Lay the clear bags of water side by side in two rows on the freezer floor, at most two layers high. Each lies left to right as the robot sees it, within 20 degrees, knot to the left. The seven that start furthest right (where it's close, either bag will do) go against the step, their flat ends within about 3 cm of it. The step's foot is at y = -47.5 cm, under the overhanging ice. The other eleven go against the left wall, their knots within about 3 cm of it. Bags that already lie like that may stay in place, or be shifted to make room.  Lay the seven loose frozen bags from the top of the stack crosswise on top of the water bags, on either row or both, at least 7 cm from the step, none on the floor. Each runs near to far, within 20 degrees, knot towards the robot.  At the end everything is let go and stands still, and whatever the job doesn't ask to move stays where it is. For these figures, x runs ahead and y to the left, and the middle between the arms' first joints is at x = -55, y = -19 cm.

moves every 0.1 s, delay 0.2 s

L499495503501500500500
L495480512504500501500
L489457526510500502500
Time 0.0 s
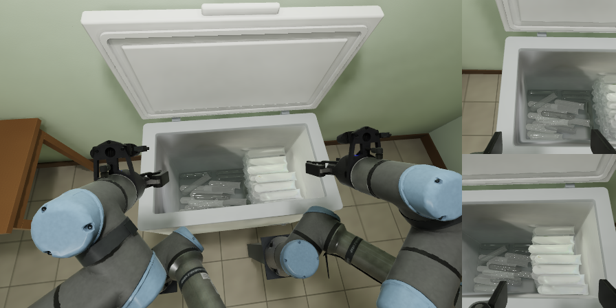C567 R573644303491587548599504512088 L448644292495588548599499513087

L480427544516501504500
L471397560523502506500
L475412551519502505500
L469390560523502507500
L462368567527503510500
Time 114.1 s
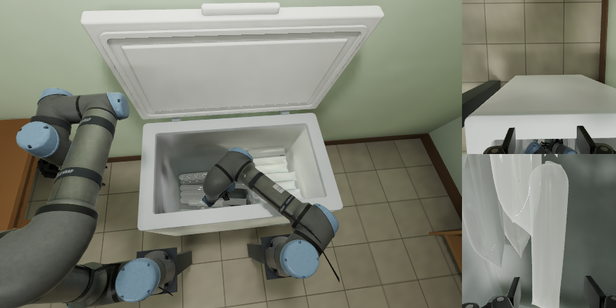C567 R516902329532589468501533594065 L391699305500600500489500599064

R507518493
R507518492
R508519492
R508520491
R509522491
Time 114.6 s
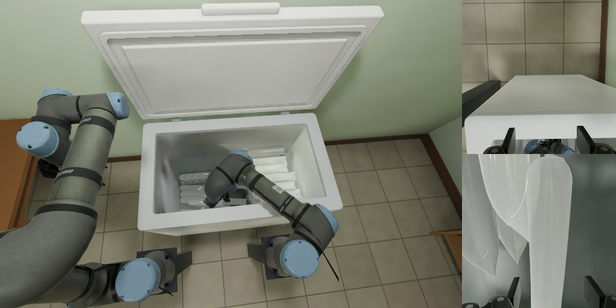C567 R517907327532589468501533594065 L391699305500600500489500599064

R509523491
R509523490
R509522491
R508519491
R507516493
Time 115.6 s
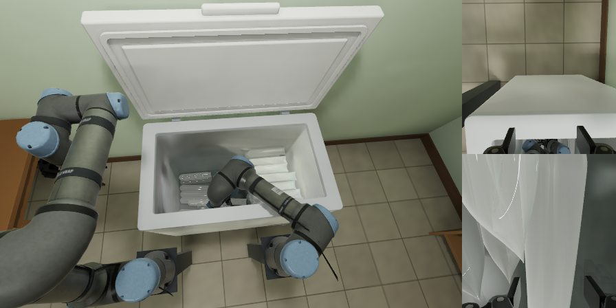C567 R521918324532589468501533594065 L391699305500600500489500599064

R503506496501500499460
R503504497501500499460
R503502498
R503502498500500499460
R502501498500500500460
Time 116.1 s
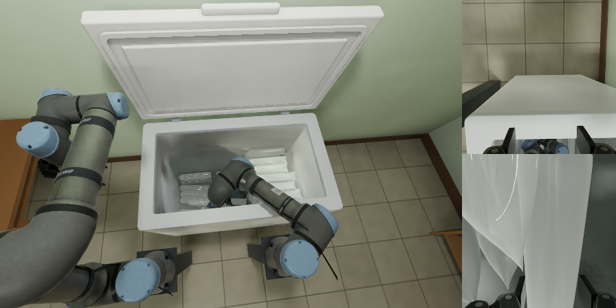C567 R522919323532589469501532595048 L391699305500600500489500599064

R503501498500500500461
R502501499500500500462
R503501499500500500462
R503501499
R503501499
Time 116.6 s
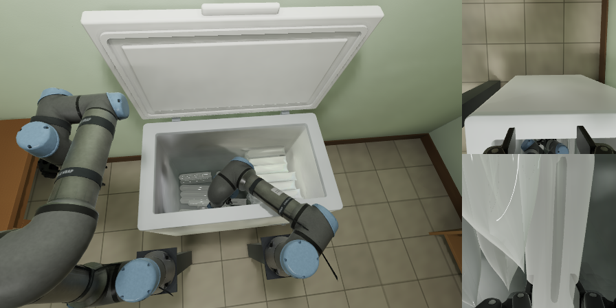C567 R522919323532589469501532595039 L391699305500600500489500599064

R503501499
R503501499
R507501499
R511500499
R516500499
R520499500
R523499499500500498490
R523499499
R520500499
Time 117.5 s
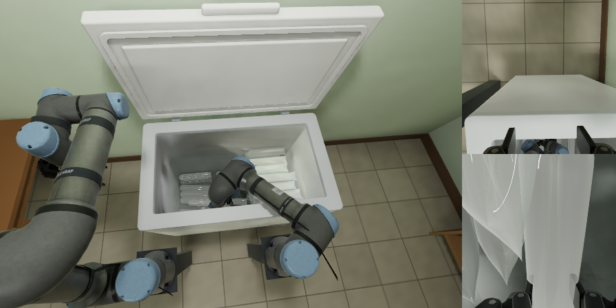C567 R524919323532590469501532595038 L391699305500600500489500599064

R516500499
R513501500
R512501500
R509501500500500499518
R507501499500500499518
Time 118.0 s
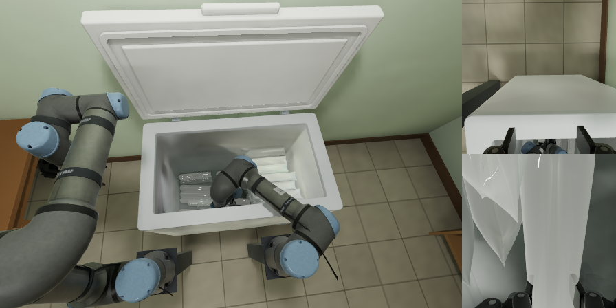C567 R529919323533589469502532595038 L391699305500600500489500599064

R505501498500499499518
R504501498500499499518
R504501498500499500517
R503501498
R502501498
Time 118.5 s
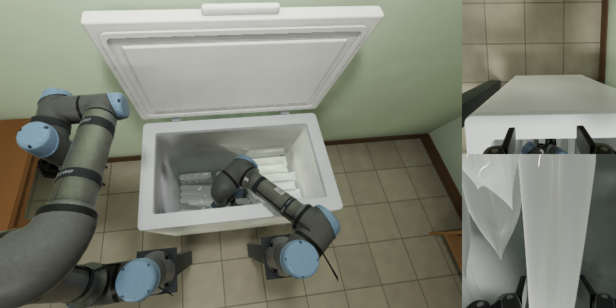C567 R530919323533589469502532595055 L391699305500600500489500599064

hold
hold
hold
hold
hold
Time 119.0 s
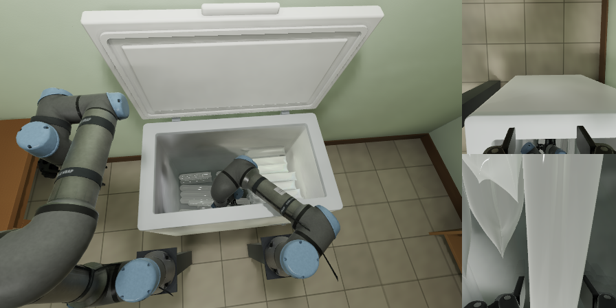C567 R531919323533589470501532595056 L391699305500600500489500599064

hold
R497494503
R495489504
R493484506
R491480508
R492482507
R493481506500501500508
R494480506500501500508
R494478505500500500508
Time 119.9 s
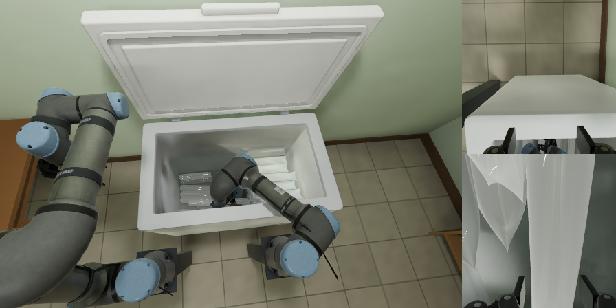C567 R529915324533589469501532595056 L391699305500600500489500599064

R494476505500500500508
R495476505
R495475505
R494475505
R494475505
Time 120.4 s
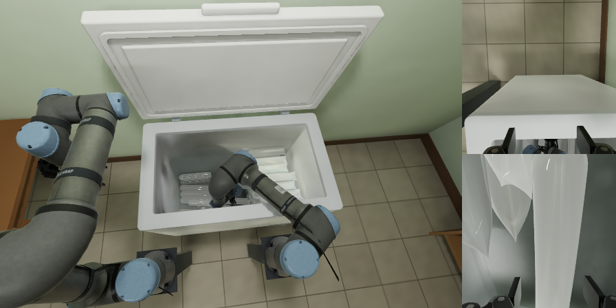C567 R528909325533589469502532595064 L391699305500600500489500599064

R494475505
R494475505
R495481504
R496487503
R497492502
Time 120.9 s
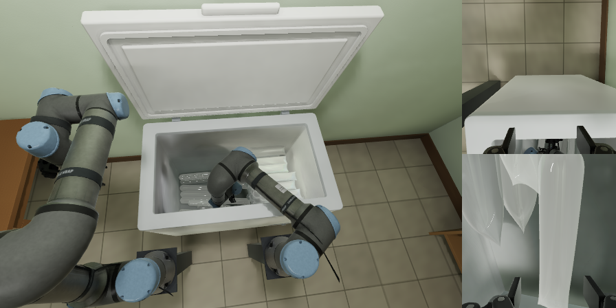C567 R527902326533589469502532595064 L391699305500600500489500599064

R498495502
R498497501
hold
hold
hold
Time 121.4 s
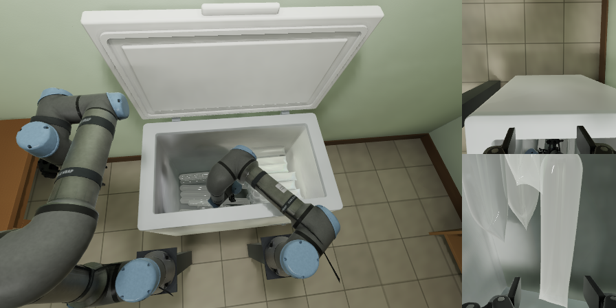C567 R527899326533589469501532595064 L391699305500600500489500599064

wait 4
R501502499
R502501499
R501501499
hold
hold
hold
R491500500500502503500
R466499499499506512500
R432494498498511523500
R398485499496515535500
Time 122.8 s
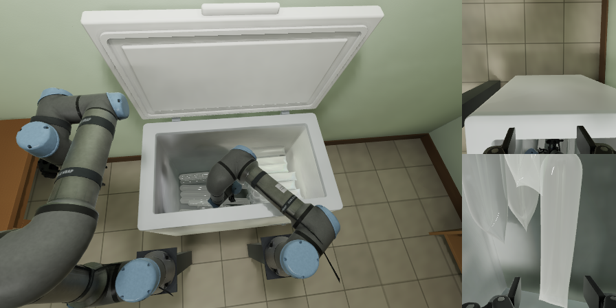C567 R525900326532590469502532595064 L391699305500600500489500599064

R377472500494517542500
R398473502495513535500
R404466503495511534500
R425468503496508527500
R447475503497506519500
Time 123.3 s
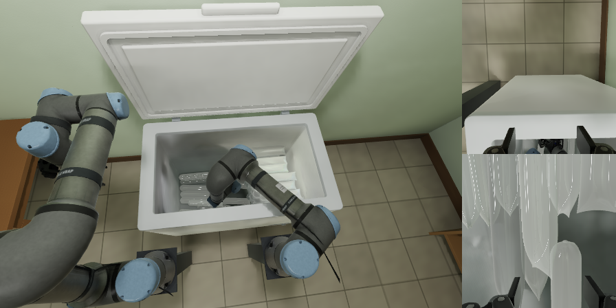C567 R499896325498593463504537593064 L391699305500600500489500599064

R466483503498504512500
R481489503499502507500
R490494503500501504500
R494496503
R496497503
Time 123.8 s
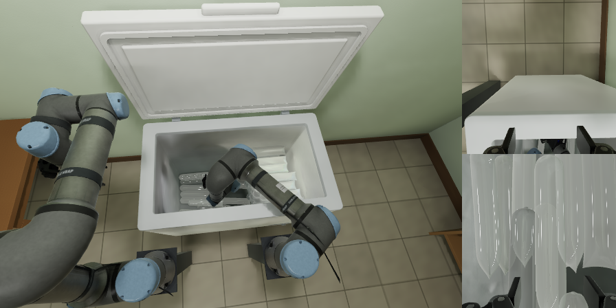C567 R485890325479589460502541591064 L391699305500600500489500599064

R498498503
R499498502
hold
hold
hold
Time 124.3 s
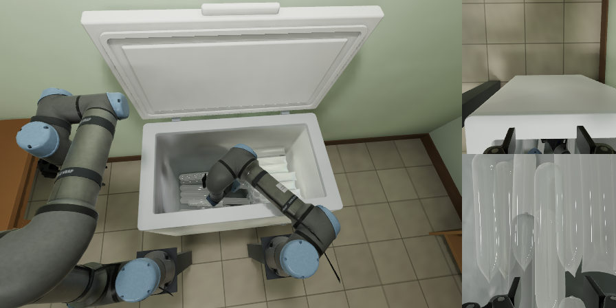C567 R483889326477589461501541591064 L391699305500600500489500599064

hold
hold
R499506498500500499510
R497512496500500499510
R495517494500500499510
R495521491499499499510
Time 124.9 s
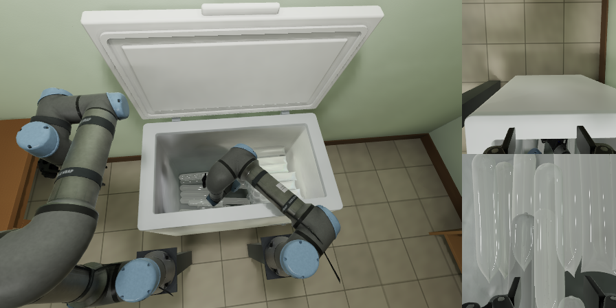C567 R483889326477589461501540591064 L391699305500600500489500599064

R495523490
R494523490
R494524489
R494524488
R495524488
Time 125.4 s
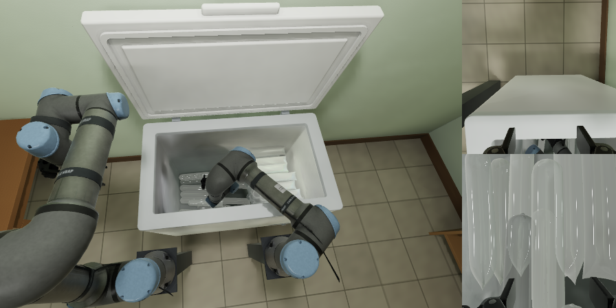C567 R482894324478589461501541591074 L391699305500600500489500599064

R495524488
R495523488
R495523488
R495522488
R496519490
